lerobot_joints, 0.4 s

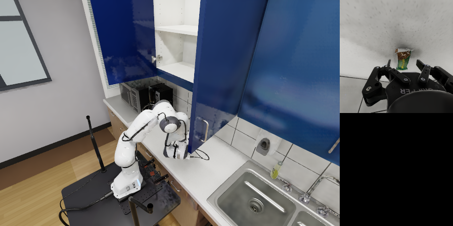R joints -35 36 13 -141 -63 202 0, 504 -1 213, 40 30 -86, -59 81 1, 87. Camera -245 -722 1275, 53 65 -54, 77 -63 0
{"j1.pos": -35.4, "j2.pos": 35.7, "j3.pos": 13.1, "j4.pos": -140.6, "j5.pos": -63.3, "j6.pos": 201.7, "j7.pos": -0.4, "grip.pos": 99}

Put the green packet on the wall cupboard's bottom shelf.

{"j1.pos": -33.7, "j2.pos": 37.3, "j3.pos": 12.0, "j4.pos": -139.7, "j5.pos": -60.7, "j6.pos": 202.9, "j7.pos": -3.4, "grip.pos": 99}
